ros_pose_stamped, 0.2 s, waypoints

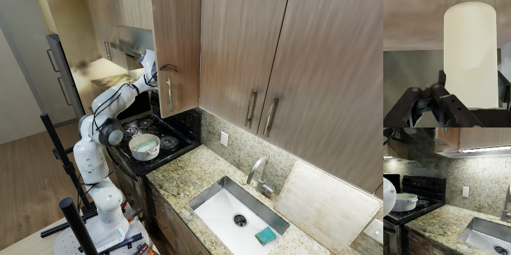R 706 138 743, 89 -14 -44, 15 99 -1, 61. Camera -61 -755 1108, 54 64 -54, 77 -64 0
pose: {position: {x: 0.7059, y: 0.1385, z: 0.7430}, orientation: {x: 0.064, y: 0.847, z: -0.043, w: 0.526}}
gripper: {position: 0.0615}

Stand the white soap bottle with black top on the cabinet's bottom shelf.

pose: {position: {x: 0.7332, y: 0.1394, z: 0.7359}, orientation: {x: 0.070, y: 0.847, z: -0.044, w: 0.525}}
gripper: {position: 0.0209}
